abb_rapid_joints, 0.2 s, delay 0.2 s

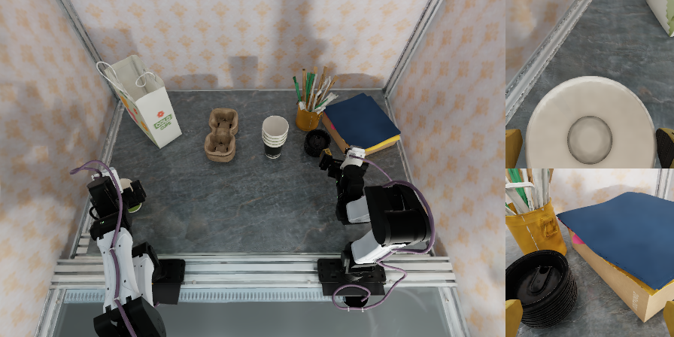R joints 4 89 11 63 11 12, 363 -310 103, 96 -12 -24, -16 -98 -14, 93. L joints 28 36 22 -27 -1 1, 222 408 118, 68 33 -66, 43 -90 -1, 86. Camera -176 -15 970, 49 1 -87, 0 -100 -1
T_ROB_R: MoveAbsJ [4.2,88.7,11.5,63.5,11.0,11.5], vmax, fine, tool0;
T_ROB_R: g_MoveTo 92.7;
T_ROB_L: MoveAbsJ [28.2,36.3,22.3,-26.7,-1.1,1.4], vmax, fine, tool0;
T_ROB_L: g_MoveTo 86.1;

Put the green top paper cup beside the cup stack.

T_ROB_L: MoveAbsJ [28.6,34.9,20.6,-26.0,1.0,2.2], vmax, fine, tool0;
T_ROB_L: g_MoveTo 84.1;
